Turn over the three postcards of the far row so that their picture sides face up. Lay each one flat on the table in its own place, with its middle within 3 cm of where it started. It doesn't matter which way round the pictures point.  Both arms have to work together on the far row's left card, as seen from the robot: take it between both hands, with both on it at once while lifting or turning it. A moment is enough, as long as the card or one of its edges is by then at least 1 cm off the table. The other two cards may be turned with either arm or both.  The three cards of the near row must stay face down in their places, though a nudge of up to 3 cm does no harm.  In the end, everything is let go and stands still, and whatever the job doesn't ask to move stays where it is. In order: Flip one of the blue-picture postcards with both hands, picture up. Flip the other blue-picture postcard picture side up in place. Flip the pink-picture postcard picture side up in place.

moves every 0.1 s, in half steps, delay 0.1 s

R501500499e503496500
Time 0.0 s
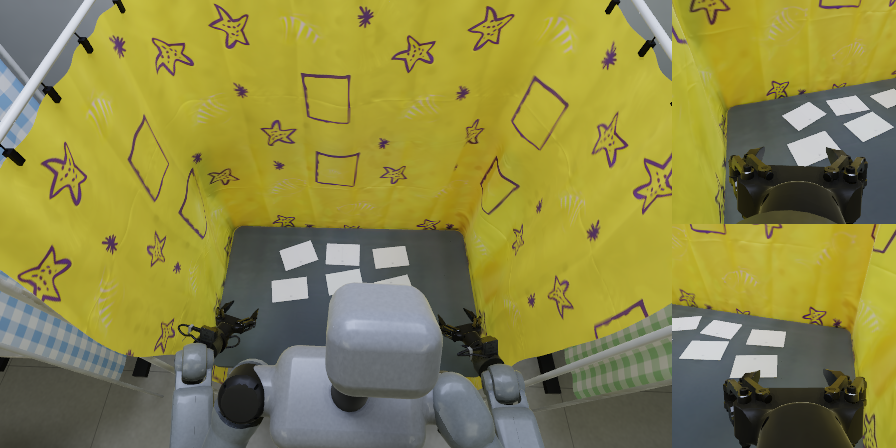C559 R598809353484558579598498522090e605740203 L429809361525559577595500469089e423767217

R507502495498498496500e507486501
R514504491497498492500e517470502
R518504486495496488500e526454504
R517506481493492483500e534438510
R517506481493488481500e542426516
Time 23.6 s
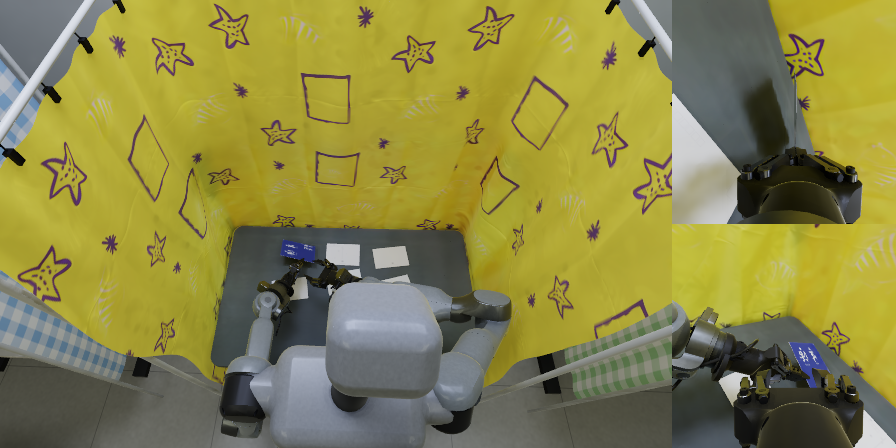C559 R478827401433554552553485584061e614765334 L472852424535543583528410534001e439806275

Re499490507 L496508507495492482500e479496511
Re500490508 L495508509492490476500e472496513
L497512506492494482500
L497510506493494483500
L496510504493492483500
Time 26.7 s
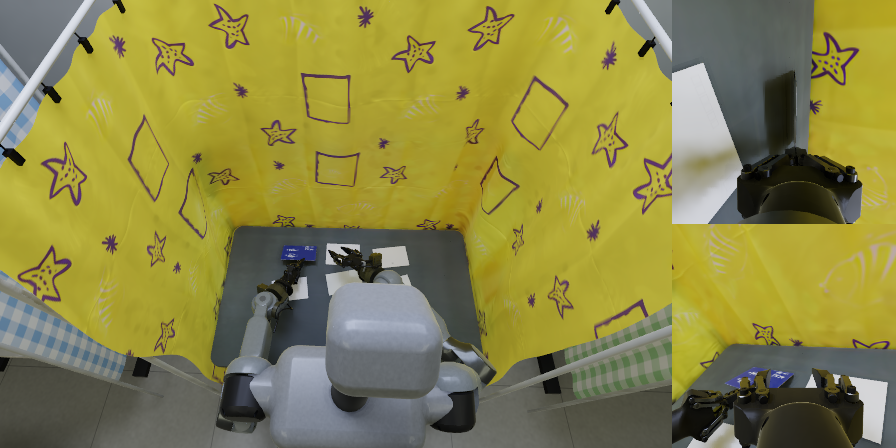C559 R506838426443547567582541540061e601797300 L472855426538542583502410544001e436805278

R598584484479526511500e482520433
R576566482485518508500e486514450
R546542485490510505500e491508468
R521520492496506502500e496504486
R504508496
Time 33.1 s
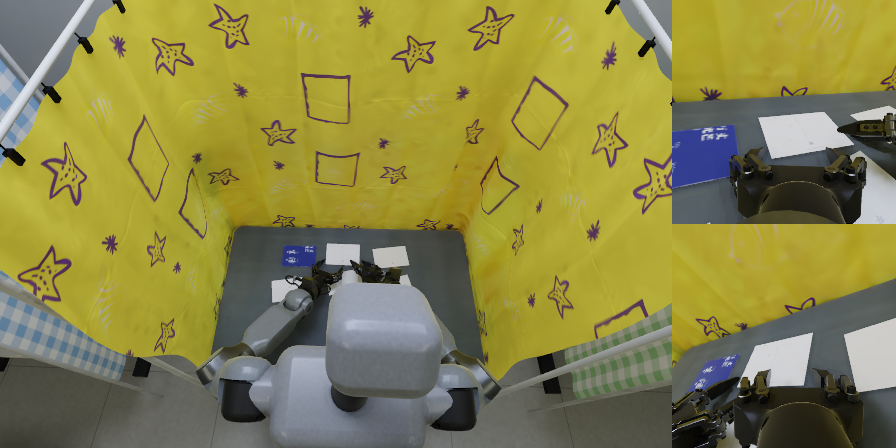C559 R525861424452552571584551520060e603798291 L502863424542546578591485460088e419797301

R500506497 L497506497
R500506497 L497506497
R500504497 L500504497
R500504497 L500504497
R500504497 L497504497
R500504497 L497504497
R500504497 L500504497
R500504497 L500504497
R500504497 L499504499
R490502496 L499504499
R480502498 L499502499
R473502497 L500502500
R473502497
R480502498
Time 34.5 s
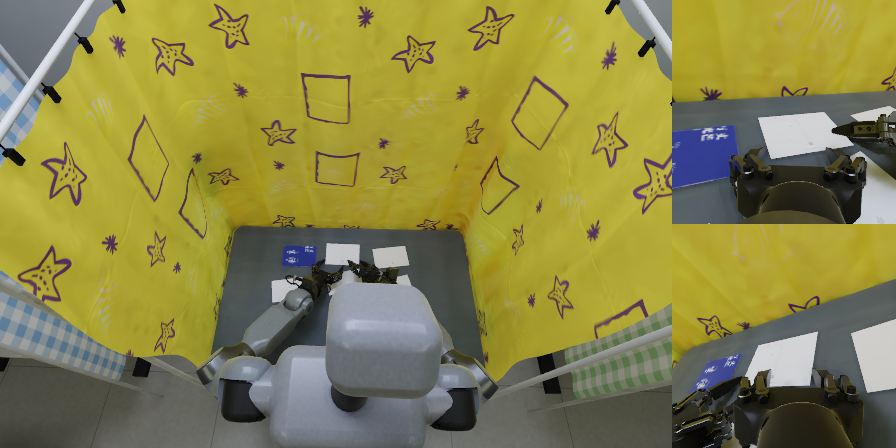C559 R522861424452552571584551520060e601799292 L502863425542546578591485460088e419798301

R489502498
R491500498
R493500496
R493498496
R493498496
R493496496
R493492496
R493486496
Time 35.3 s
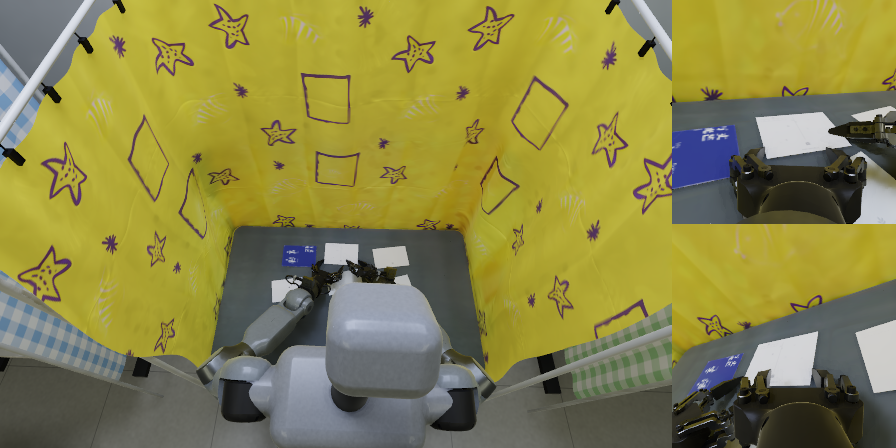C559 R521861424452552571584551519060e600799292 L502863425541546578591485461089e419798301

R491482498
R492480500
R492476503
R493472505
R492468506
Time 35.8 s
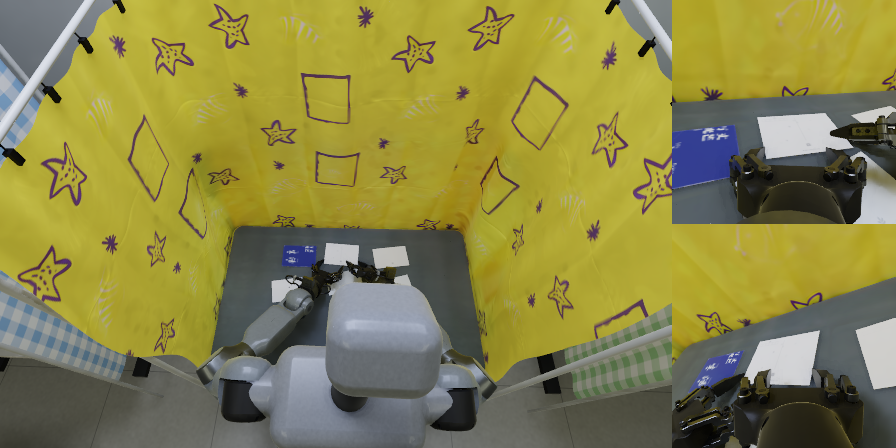C559 R521860423453554570584550519060e601799292 L502863425541546578591485461089e419798301

R492470506
R492474506
R492480506
R493482505
R493482505
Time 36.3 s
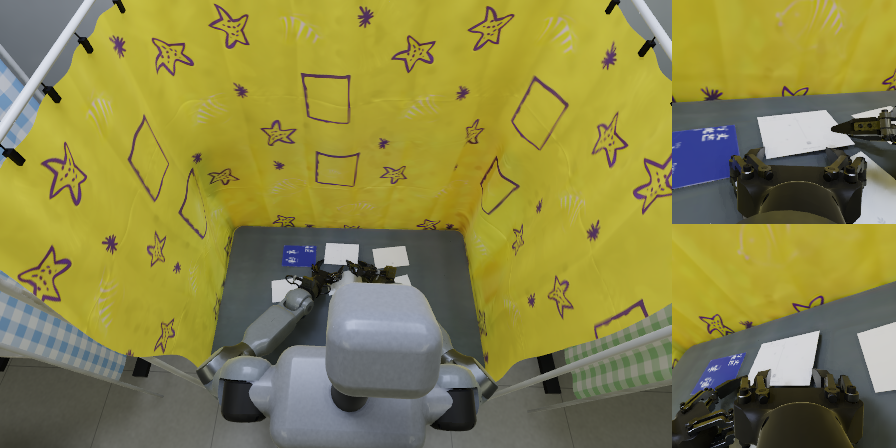C559 R521859423453554570584550519060e601799292 L502863425541546578591485461089e419798301

R493484505
R493490502
R494492500
R496494502
R497498500
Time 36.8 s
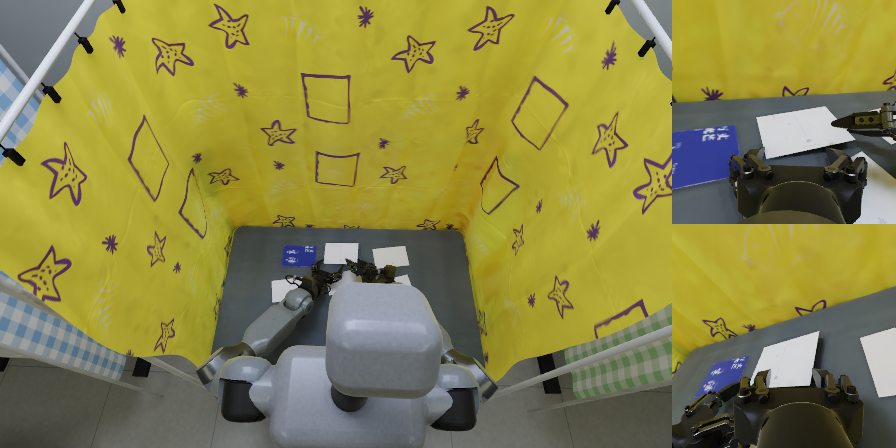C559 R520857424452552570584551519061e601799292 L502863425541546578591486461089e419797301

hold
L503502497
L503502497
L503502497
R496490496503498494500 L503502497499504499500
R492482490505498488500 L503502494499508499500
R487468491510488480500 L503502494
R482462490513480474500 L504502496
R481456494514478472500 L508502494
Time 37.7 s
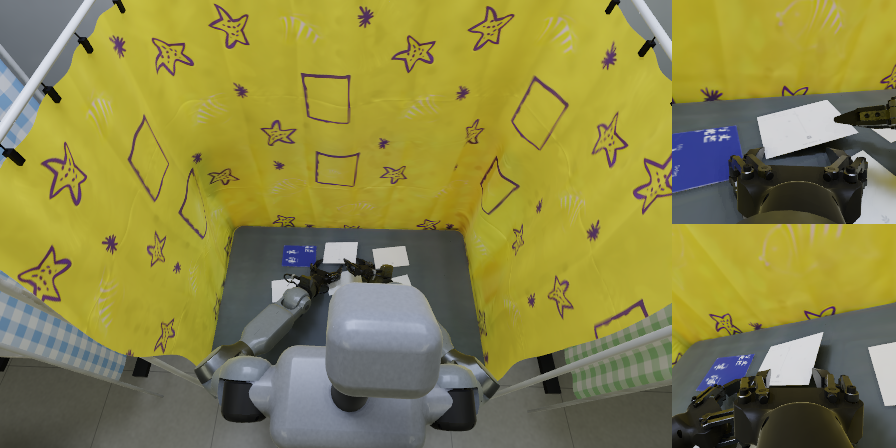C559 R518851422453554570588538529061e604797294 L501863425543547577590485459090e418797302

R479456497514478472500 L508502494
R476460497513476474500 L508502494
R473462497513476474500e531466552 L508502494
R469466496514474472500e528462558 L508502494
R469472496514474472500 L508502494
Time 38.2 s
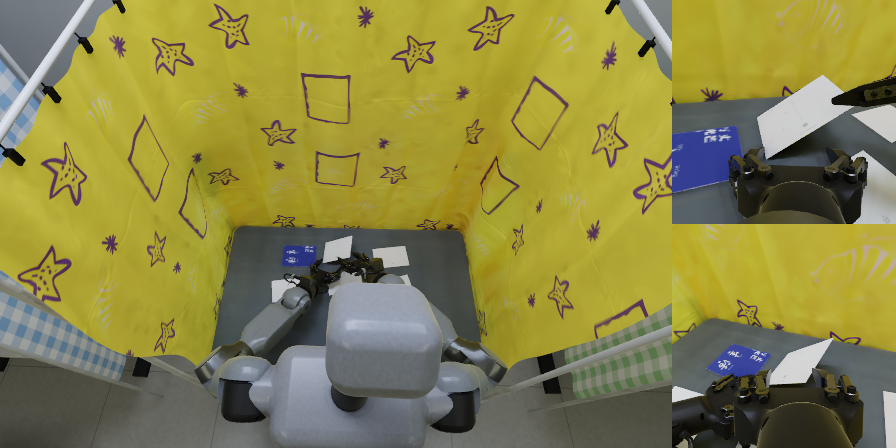C559 R511841422452556567586516548061e609792302 L501863425543547577590485459090e418797302

R466476496513474474500 L508502494
R464480498513474474500 L508502494
R462484498513478474500e507460563 L508502494
R460486499511480475500e503458568 L508502494
R459488501506486484500 L508502494
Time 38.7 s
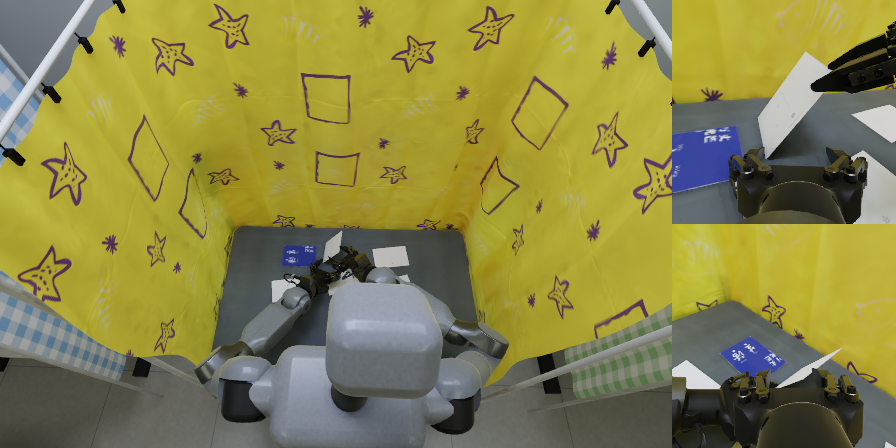C559 R501834421450559564574490567061e610785316 L501863425543547577590485459090e418797302

R458490505501496493500 L508502494
R465496506 L508502494
R472500507e485484535 L508502494
R493506507e503472532 L503498494503498503500
R509508508 L500494494505492507500
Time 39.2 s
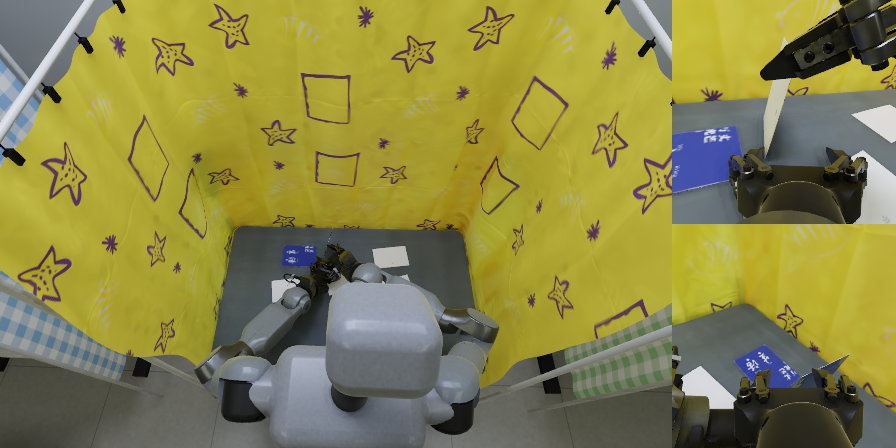C559 R490830421449560562570487570061e606782325 L501863425543547577590486459090e418797301

R519510509 L493486496509484511500
R519510509e514478515 L487476499515480513500
R519510509e515470519 L489466503518480513500
R522510509 L492460506518480513500
R516508506 L499468507512488505500
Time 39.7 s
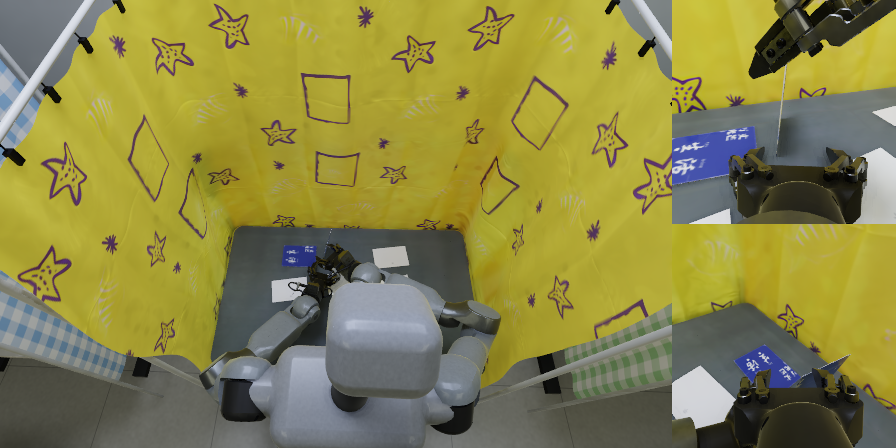C559 R490831421450560562570486570061e608777329 L495861424520543588597504476090e422800297

R509506502 L502472504510490504500
R506506503e511468524 L492470509512488508500
R504506501e513462528 L500472506510490507500
R507506501 L499474507509492502500
R507506501 L497476506509492502500
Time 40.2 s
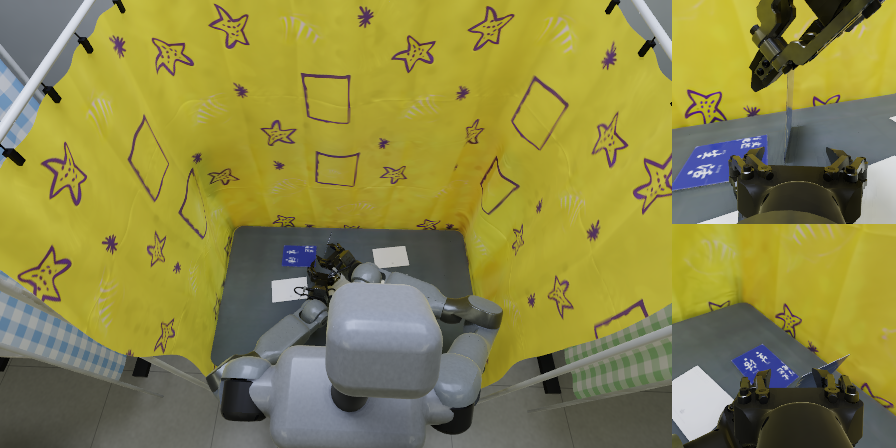C559 R491831422450560562570486570061e609773332 L494859424510539591598511484090e426801296

R507506501 L496476507509492505500
R507506501e508472518 L497476506507492504500
R506506500e508468521 L497478506507492504500e519508493
R506506500 L500482506506496500500e514506494
R506506500 L500488506
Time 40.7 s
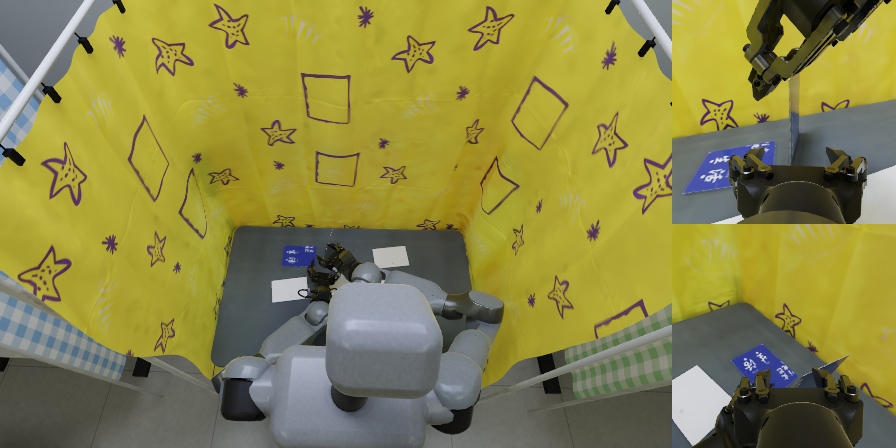C559 R491831422450560563570486570061e609770334 L493856425503535594598517491090e429803295

R506506500 L498486509
R506506500 L499484507
R506506500 L499484507
R506504500 L500488506
R506504500 L502492504
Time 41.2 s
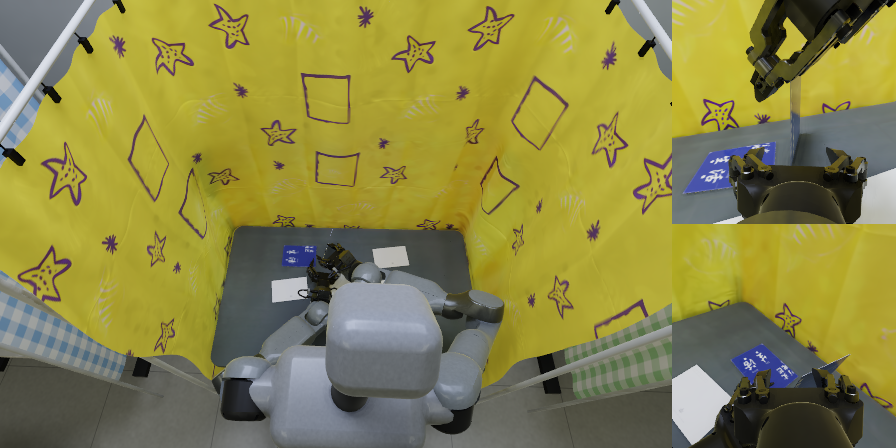C559 R491831422451560563570486570061e609769335 L492855425502535594598516492090e430803295

R506506500 L500494503
R504506498 L501496501
R504504498
R504504498
R504504498
R503504500
R503504500 L499500504501508501460
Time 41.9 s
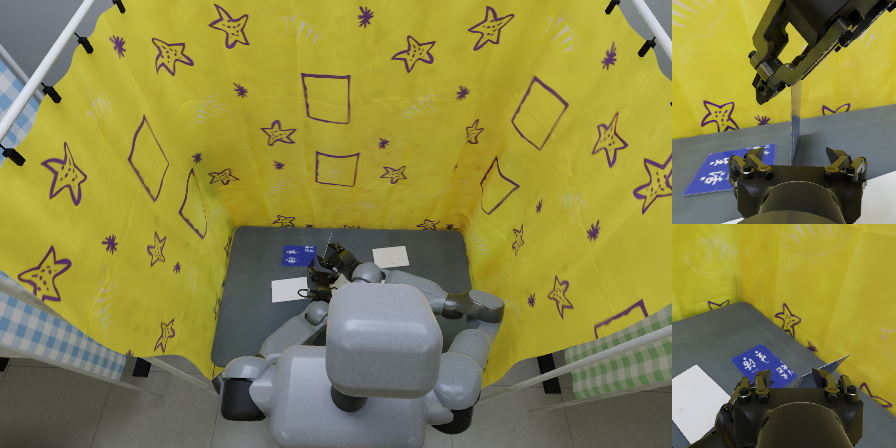C559 R491831422451560563570486569061e610769335 L493855425503534594598516492090e429803295

R504504498 L498502509501518501460
R504504498 L492502509500520503460
R503504500e504478514 L493502507499520501460
R501504499e504476517 L497500506500516500460
R501504499 L496500507501512501466
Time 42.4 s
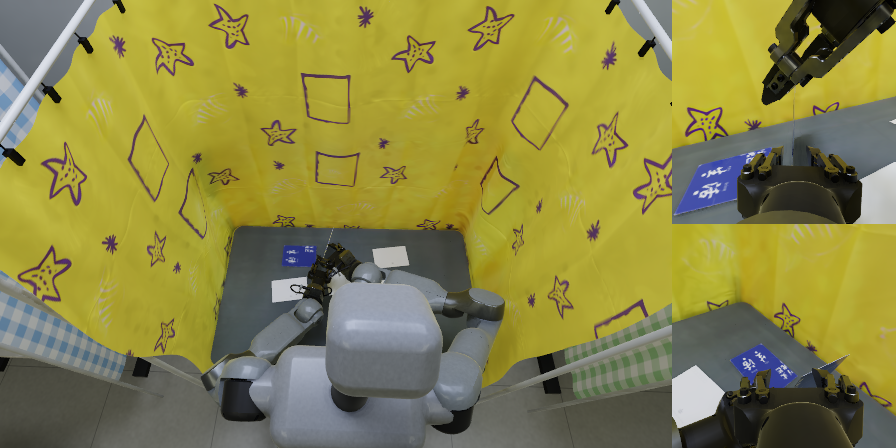C559 R491831422451560563571486569061e610768336 L492855427517534593596516477027e422800297

R503504497 L501502501500506500482
R503504497 L497504500
R511492499499504501500 L500506497
R520478502500508500500 L500506497
R536462514501516501500e517478502 L500504497
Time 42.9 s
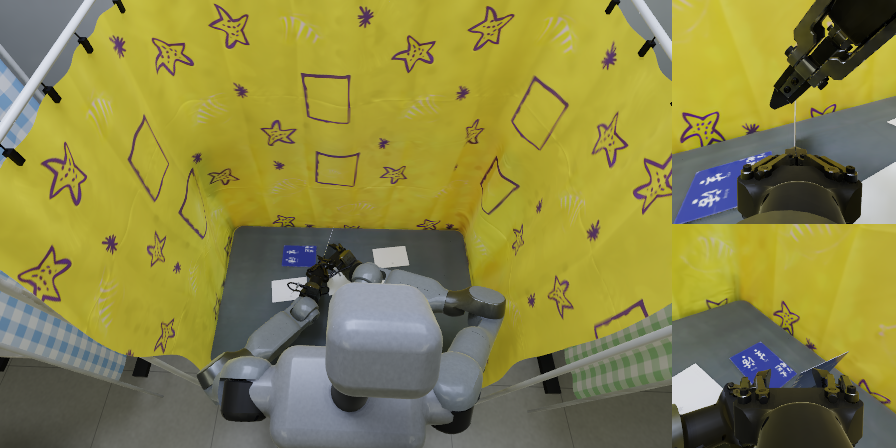C559 R493832422453562563572486568061e611766337 L492854428520533592595517473001e420798298

R542442525503522503500e517474505 L499504499
R545442530504520501500 L499504499
R541448532504516504500 L504498496497498492500
R546456533503516503500 L510492495492494482500
R528468525504510501500e510472509 L517486493490490472500
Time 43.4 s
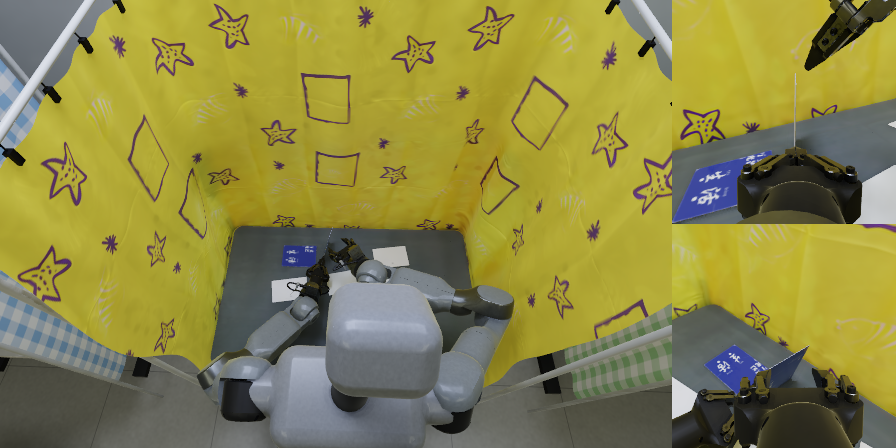C559 R505824426464562569582486556061e614763336 L492854428520534592596512475001e420799297

R504474514e505470515 L524478495490490467500
R497482506 L524478497490488467500
R497482506 L523478499491488465500e534518474
R495482506 L525484499491488465500e540518471
R493482505 L521490498490486467500
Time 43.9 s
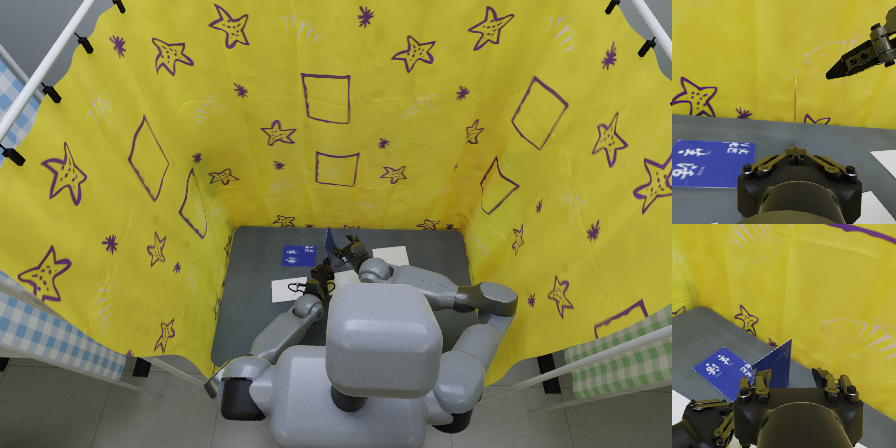C559 R508823428466562571583486553061e615759337 L498852426521538590597481485001e426802292

R494486503e501478514 L524490500490486467500
R496492502e501476514 L527490500491488465500
R500496503 L527492500491488465500
L524494500490486467500
L524496500490486467500
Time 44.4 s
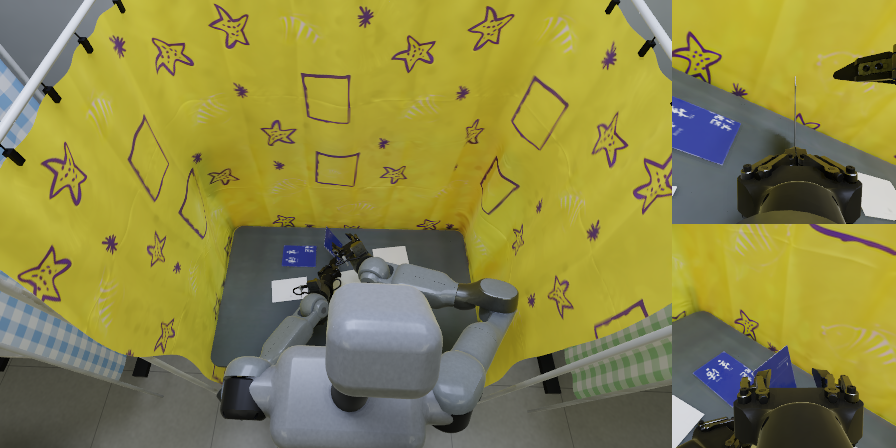C559 R507820429465560572584486553061e616757339 L505851425523540589587451499001e435805288

L523496502490488467500e520504499
Re499482510 L520500502488488465500e511502502
Re501480511 L521496503490488467500
L523494505490488467500
L519498503490486467500
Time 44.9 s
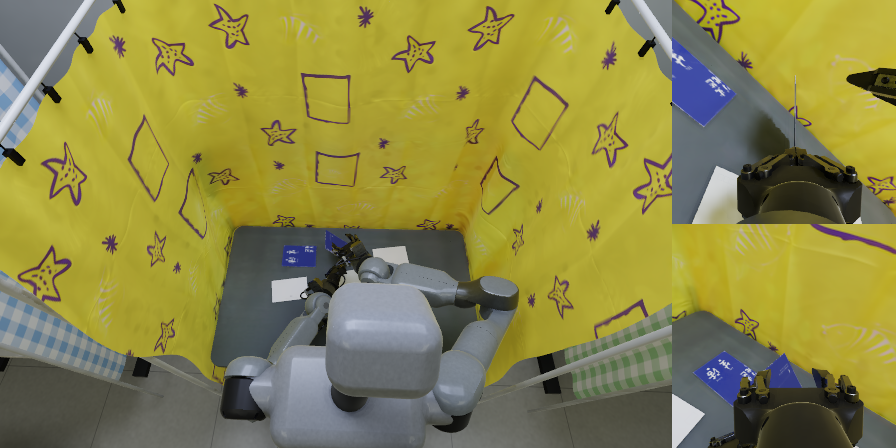C559 R507821428465561571584486553061e616755340 L512851425527542587567427515001e442807287

L516502503490486467500e507500507
L516504503490486467500e498500511
L513502506490488469500
L514502505490488469500
L509506505491488468500e506500505
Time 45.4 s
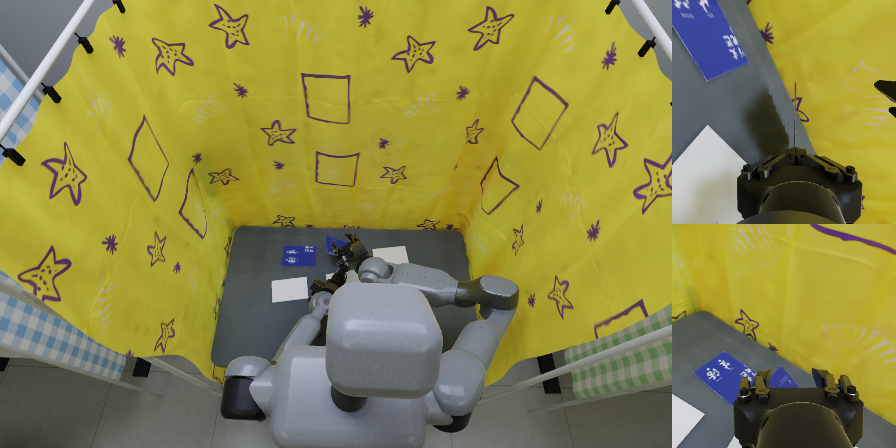C559 R507821428465561572584486553061e616754340 L517851426530542586538413530001e446808287

Re499486507 L504514504490488469500e492498512
Re499486507 L500508506493494483500
L502502507496494483500
L502504507493490475500
L499508504492490479500e485498514
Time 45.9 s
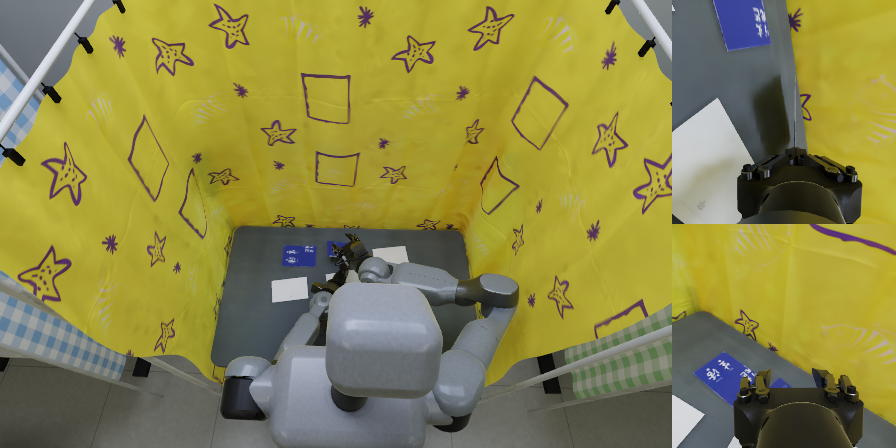C559 R507821429465560572584486553061e616753341 L520854426533542585514409539001e448808288

L494508503493492483500e473496518
L497504506496496486500
L499502504500496492500
L496500504
L496498502e493498505
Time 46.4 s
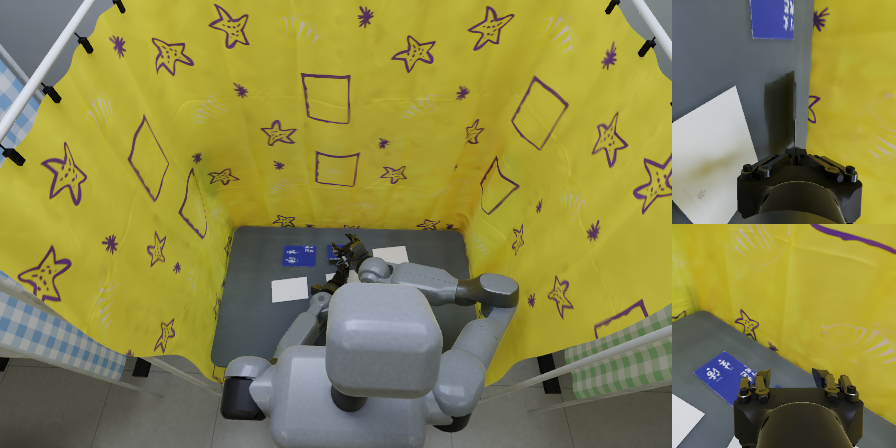C559 R507821428465561571584486553061e615752341 L520856427534541585500410544001e447807289

L496498502e490498505
L497498503
L497498503
L497498503
hold
hold
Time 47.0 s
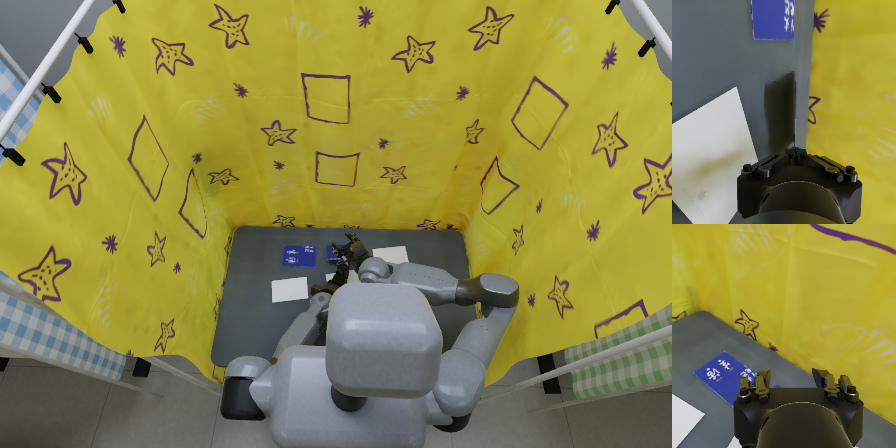C559 R507821428465561571584486553061e615753341 L519856427533541585500410544001e446807290

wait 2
R496498502e500502500
R488494505499498507500e500514494
R476490508501498514500e501528484
R474490511501498520500e500544476
R472490516501496523500e498556466
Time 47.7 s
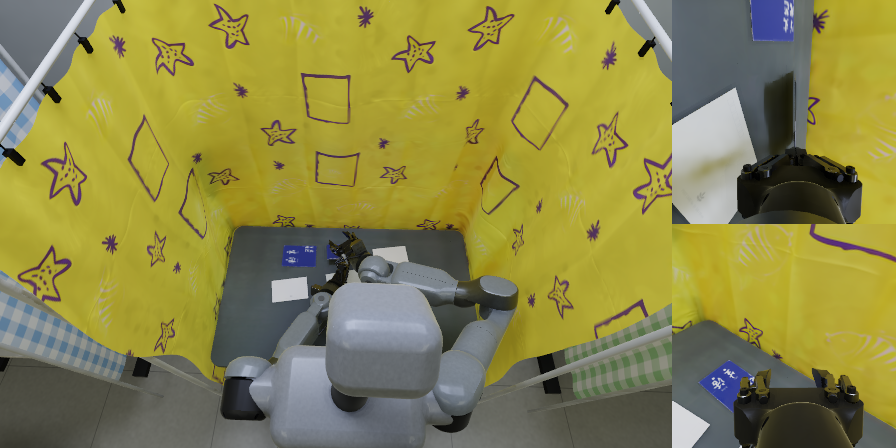C559 R504818430460557572584491554061e615756339 L519856427533541585500410543001e446807290

R480486522501498525500e498566458
R496490526501500528500e497572446
R511496526503502527500e495576437
R538508529503504524500e496578427
R559522527501506523500e494576417
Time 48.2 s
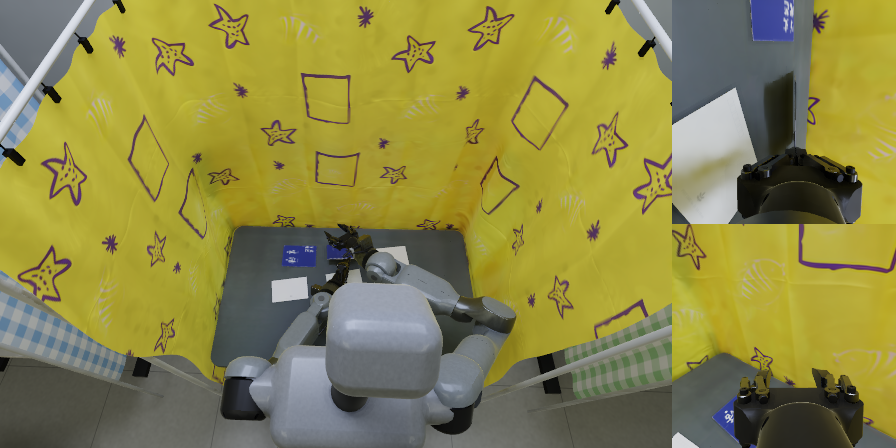C559 R501813437446543572582507557061e615772327 L519856427533541585500410543001e446807290

R588540522500510518500e495570410
R610558513499510513500e495564401
R627576499498510509500e496556397
R644592484495512506500e496546394
R650604468492512500500e496538394
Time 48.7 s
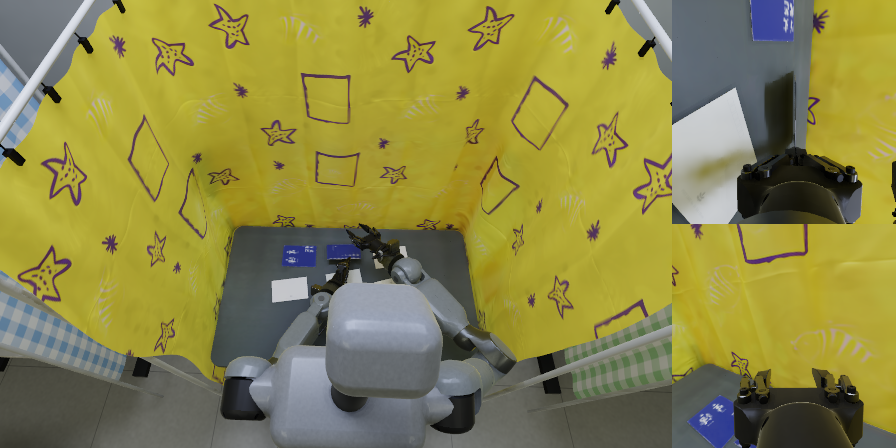C559 R524823441445535576584516553061e614787305 L519856427533541585500410543001e446807290

R652610454490510496500e496528400
R646608440490508493500e497520405
R638602434488508492500e498512412
R621590432488508495500e499506424
R599576436490506493500e498502436
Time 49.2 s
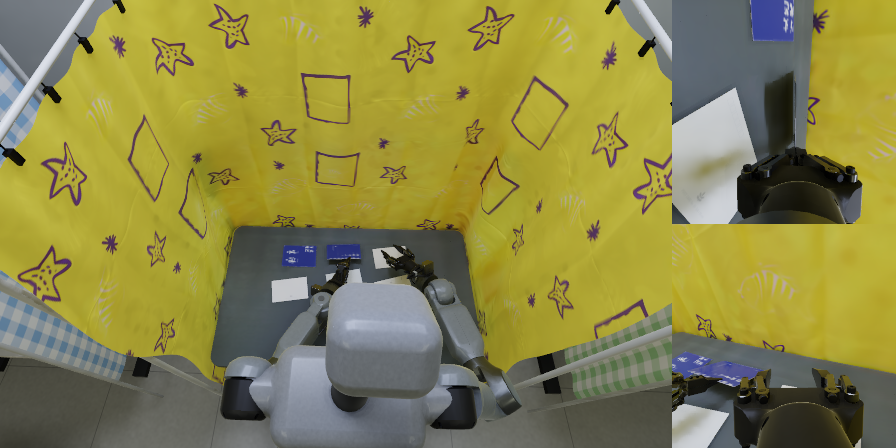C559 R559846429452542577587515546061e613793283 L519856427533541585500410543001e446807290

R574560445491504495500e499500453
R544534467494502497500e499500472
R519516485e499500489
R505506494
R501504496
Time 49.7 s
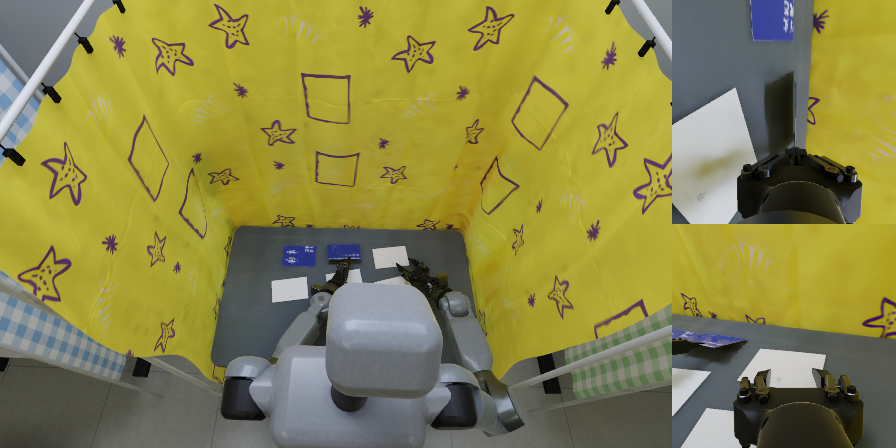C559 R572855421455547576589515543061e613794274 L519856427533541585500410543001e446807290

R501504496
R501504496
R501504496
R500502497
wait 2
R500500500500500500529 L501500499492500500540
R500500500500500500529 L501502496484500499540
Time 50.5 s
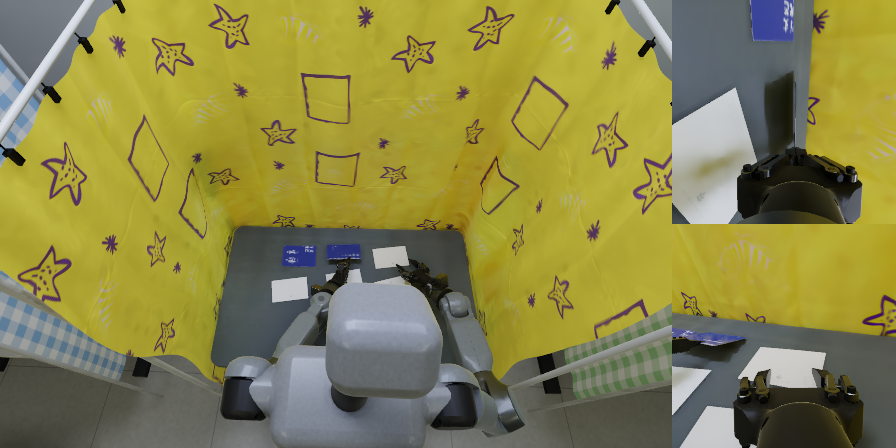C559 R572856420455547576589515543064e613794274 L519856426533542584500411545005e445807290

R500500500500500500521 L501494499486500498540e477494522
R500500500500500500506 L499496499487500499531e473492527
L503500494487502502519
L508502491486502501509
L504502493493500499500
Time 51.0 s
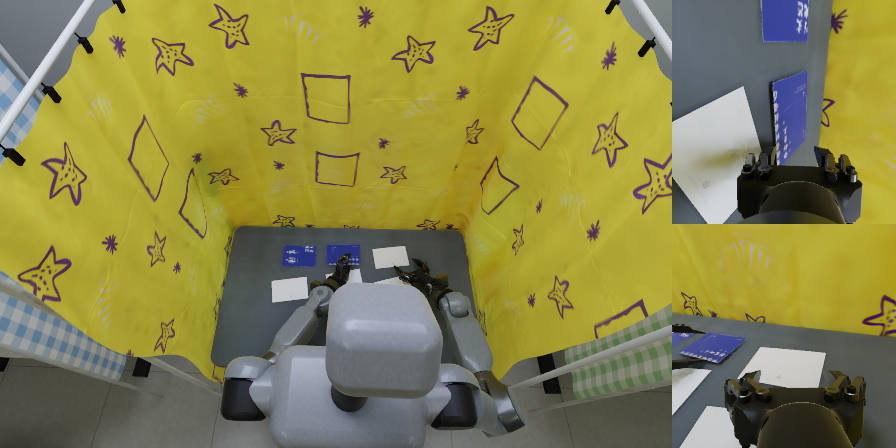C559 R572856420455547576589515543089e613794274 L519858425533554577500418557058e442806294

L503500494e479494511
L501500490e474494511
L502494489
L505486494504508504500
L505488494506512511500
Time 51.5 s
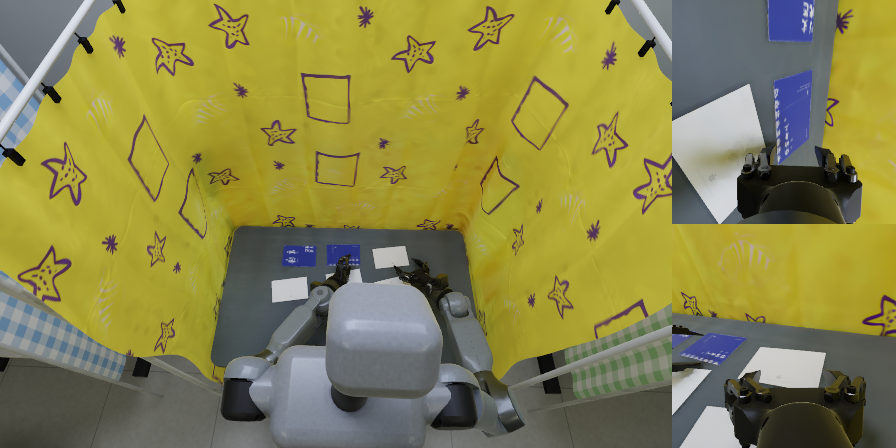C559 R572856420455547576589515543089e613794274 L519858423534555576501419558059e438805296

L507486495509516517500
L518478495512522519500
L522482496515524522500e471484533
L527484497515522522500e476486535
L532488497514522523500
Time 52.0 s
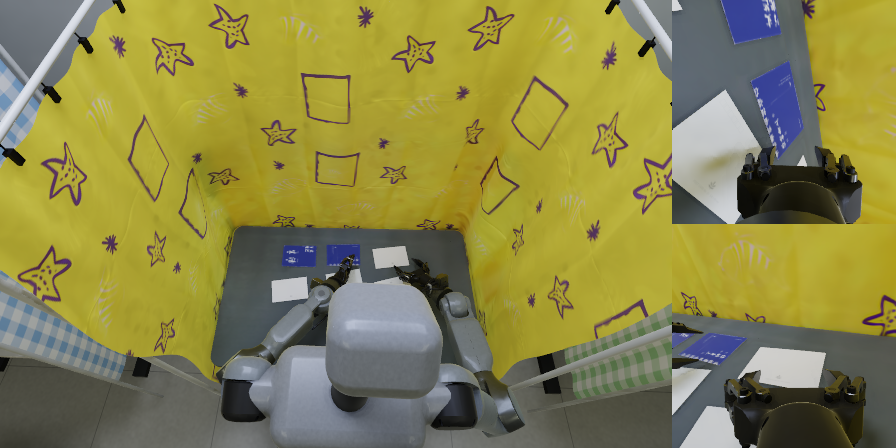C559 R572856420455547576589515543089e613794274 L522855422537553576524415548059e432803301

L537490495512524522500
L538492497512524522500
L535496497514522523500
L539498495514522523500
L541502497512524522500
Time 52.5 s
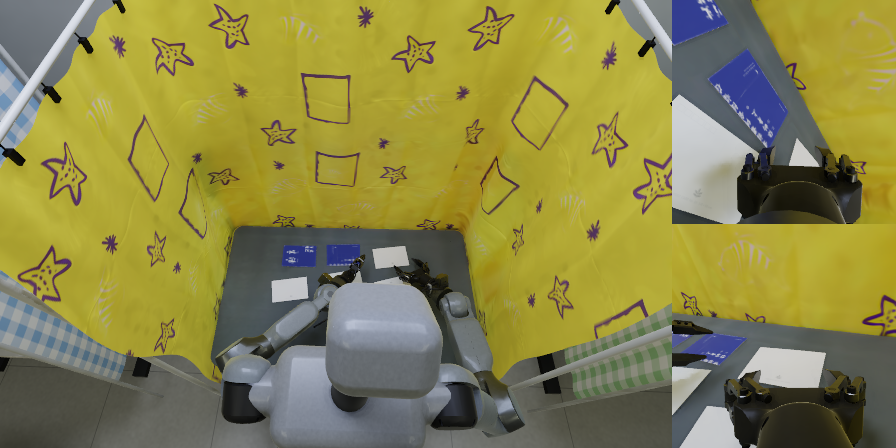C559 R572856420455547576589515543089e613794274 L531852422541552575550418529059e430800310

L541504499512524522500
L540504501514522523500
L541508497514522523500
L541508497512522522500
L534512498512522522500
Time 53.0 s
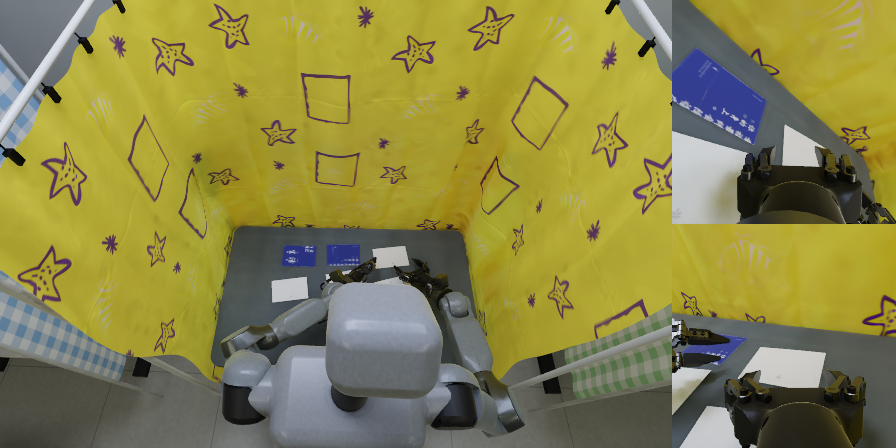C559 R572856420455547576589515543089e613794274 L541853421546551572569428507059e433797318

L530512500514522523500
R500508500 L525514499514522523500
R500516500 L525514499512522522500
R500524500 L517516499509516514500
R499522501 L511516499505508507500
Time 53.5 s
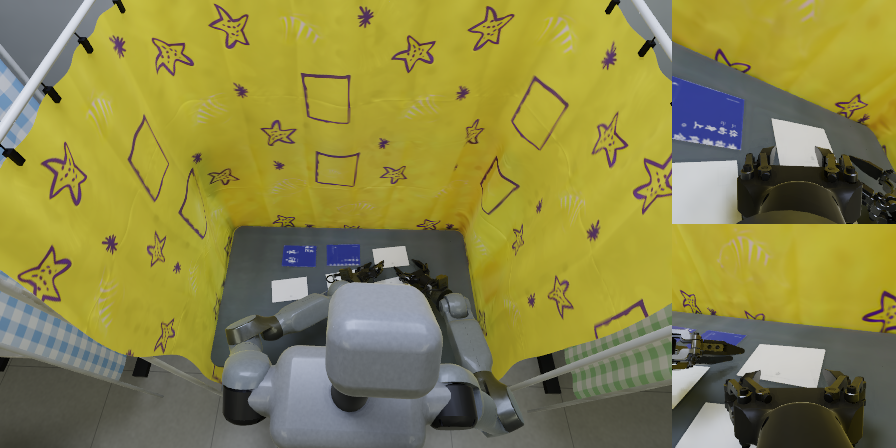C559 R572858420455547576589515543089e612794274 L547856421550552569581444484059e435794325

R499518501 L507518498503504506500
R499512501 L507512498
R499510504 L503512500
R499510504 L500512500
R500510503 L503512497
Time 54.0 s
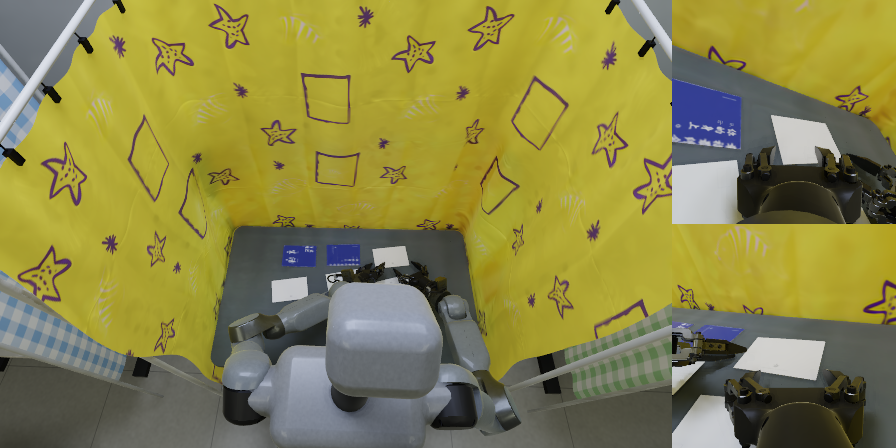C559 R572862420455548576589515543089e611795275 L548860421550552569582447481059e437794327

R499510501 L503514497
R499506501 L504510496
R499504501 L501508496
R500504500 L500508494
R500504500 L500508494
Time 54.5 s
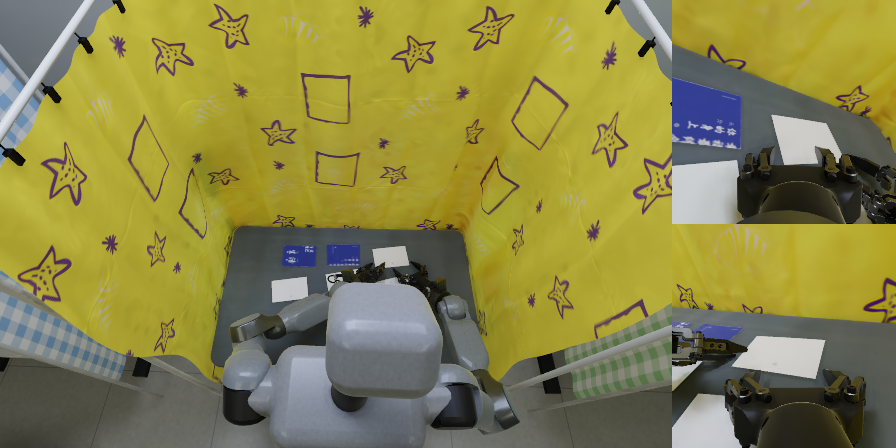C559 R572863420455547576589515543089e610795276 L548861422550551569582446480059e438794327

R499504499 L500508494
R499504499 L500508494
R500504500 L500508494
R500504500 L500508494
R501504499 L500508494
R500504497 L500506494
R500504497 L498506496
L498506496
L498506496
L498506496
R491502498 L500506497
R483502498 L500504497
R479502497 L501504499
R474502496 L500504500
R477502495
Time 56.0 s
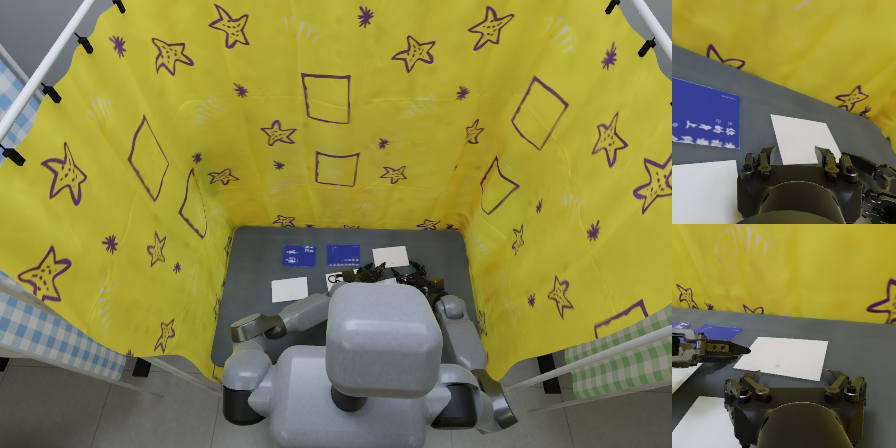C559 R570863421456547576589514543090e609796276 L549861422550551569582446480059e438794327

R480502495 L499502501
R486502495
R488502495
R490502493 Le496492510
R490502493 L499500501e496492513
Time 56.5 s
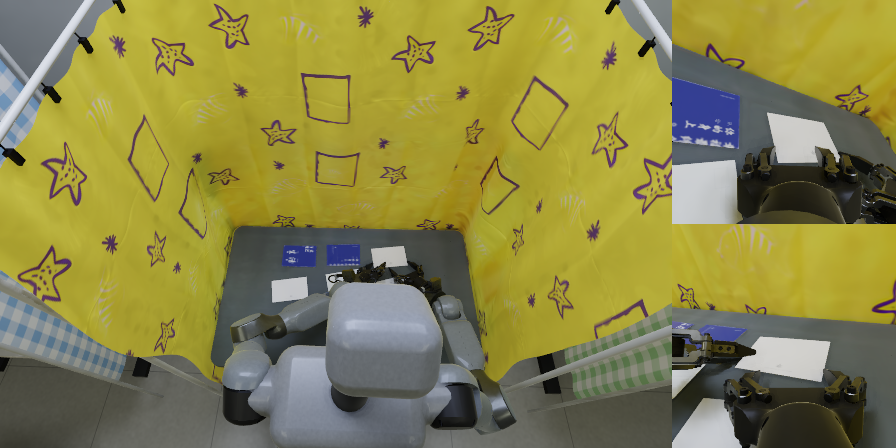C559 R568863421456547576589514543090e609796276 L549860422550552569582446481059e438794327

R490502493
R491502495 L497498500
R491502495 L497496500
R491502495 L499494501
R491502495 L500488503
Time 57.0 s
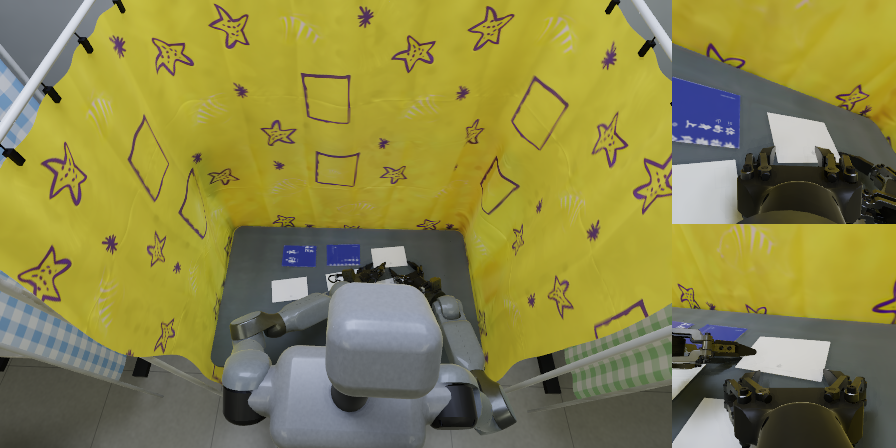C559 R568863420456547576589514543090e608796276 L549861422550552569582446481059e437793328

R493502496 L500482503
R494500497 L503480503
L506476505
L507472507
L506470508
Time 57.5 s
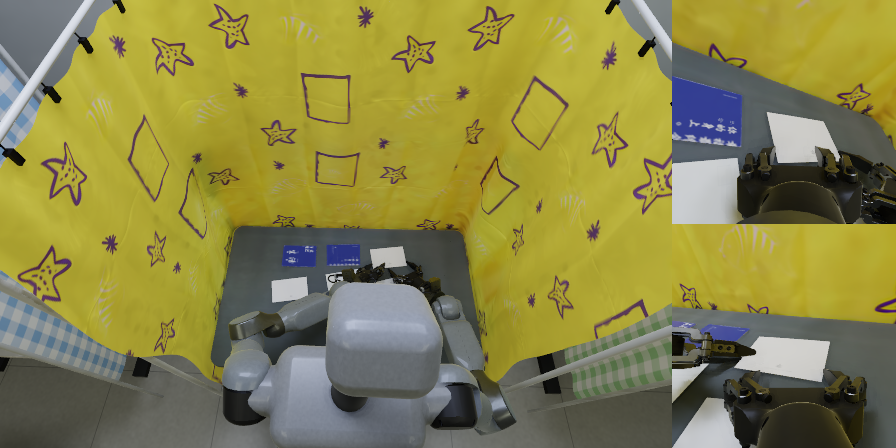C559 R567863420455547576589515543090e608796275 L548860421549554568583447482059e437793328

L506472508
L508476510
L508480510
L506480508
L506482508
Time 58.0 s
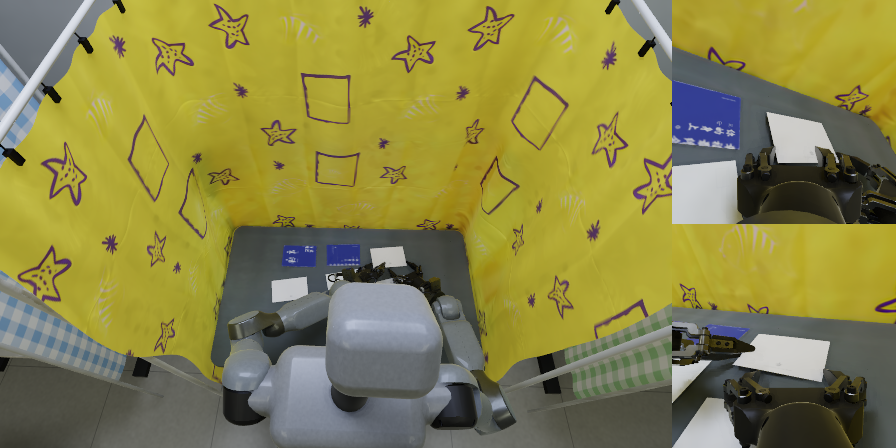C559 R567863420455547576589515543090e608796275 L548859421549554568583447481059e436793328

L506482508
L506486505
L506490503
L504494501
L503494500
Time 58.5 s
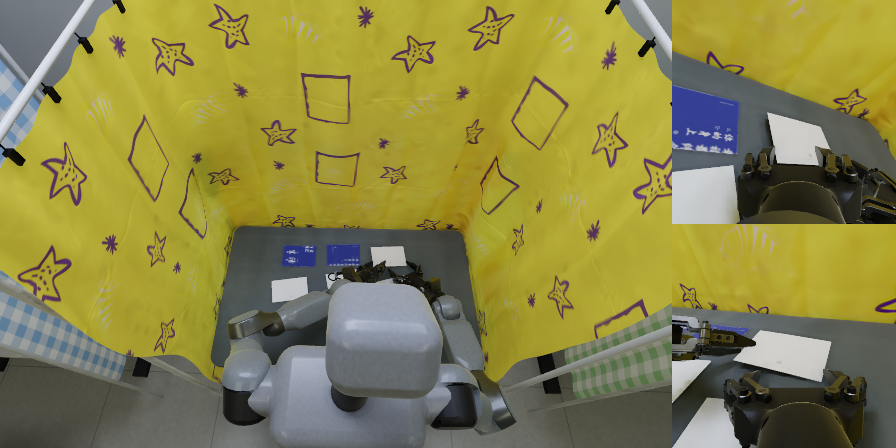C559 R567863420455547576589515543090e608796275 L548857422550553569583447481060e436792329

L504496498
hold
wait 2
L503496503499508501500
L503494508500514503500
L506480508506520514500
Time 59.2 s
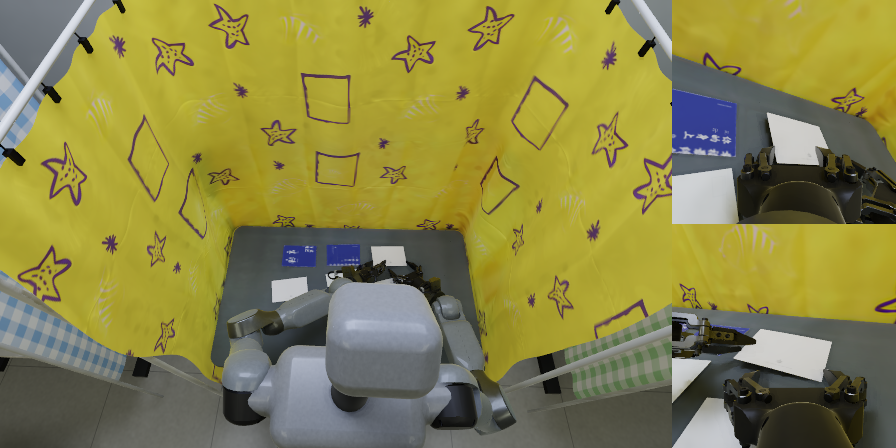C559 R567863420455547576589515543091e608796275 L549856423552553567582447478061e435791330

L510472501510522522500
L517460496513524525500
L519460493514524526500
L522464490513524525500
L524466489513524525500
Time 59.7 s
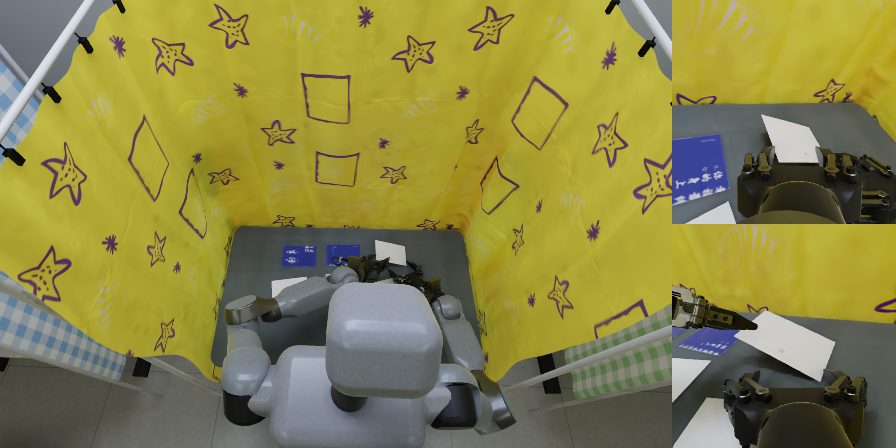C559 R567863420455547576589515543091e608796275 L552847423553557562584468457061e434784339

L526468489513524525500
L528470490513524525500
L529476491513526525500
L531478493511526524500
L531482493511526524500
